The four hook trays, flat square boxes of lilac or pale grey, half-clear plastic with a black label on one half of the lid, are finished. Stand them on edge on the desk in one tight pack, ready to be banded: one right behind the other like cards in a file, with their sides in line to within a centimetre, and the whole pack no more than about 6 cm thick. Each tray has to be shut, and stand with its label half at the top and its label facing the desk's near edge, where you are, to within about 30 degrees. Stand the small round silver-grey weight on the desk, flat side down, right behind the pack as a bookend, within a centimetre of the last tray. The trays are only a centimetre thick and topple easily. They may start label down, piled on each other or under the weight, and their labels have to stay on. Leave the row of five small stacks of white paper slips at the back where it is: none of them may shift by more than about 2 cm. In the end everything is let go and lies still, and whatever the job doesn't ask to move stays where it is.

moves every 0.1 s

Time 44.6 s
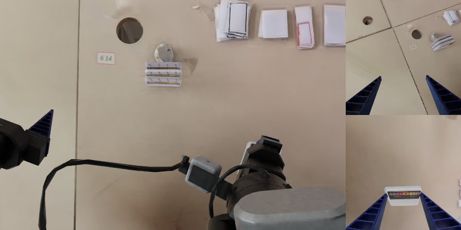C586 R533664242504595531533469589064e587578221 L447634265520581556594501465088e382585189

R462488518522524525490
R462490517522524525490
R462492517522524525490
R464496516521525525490
R466500516521525524490e474549466
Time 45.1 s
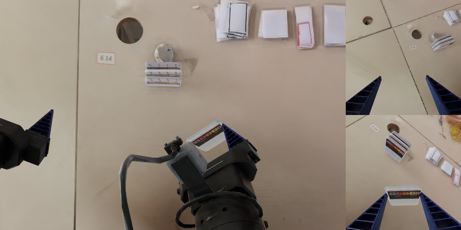C586 R513659253486569571582468547064e582595210 L447634265520581556594501465088e382585189

R467502516521525524490e464549463
R468504515521526524490
R470506519520524522490
R472509520519522520490
R486514522511513510490
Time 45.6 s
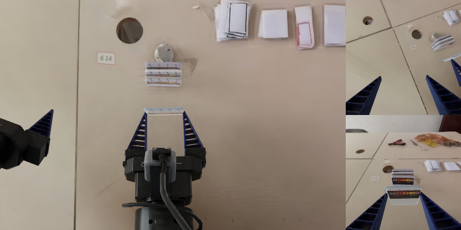C586 R496660262499536593600500501064e560613195 L447634265520581556594501465088e382585189

R497520521503504502490
R503511515
R500501506
R499498502
R499499502
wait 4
